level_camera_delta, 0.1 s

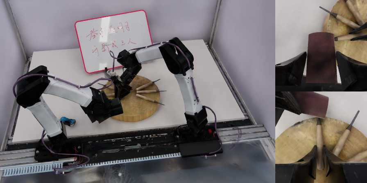R -101 977 976, -61 63 -48, -60 2 80, 15. L -173 963 882, -21 54 81, 85 -31 42, 66. Camera 1041, 0 69 72, 100 0 0

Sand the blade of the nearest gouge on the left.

R514525493499500489485 L481496535520498508480
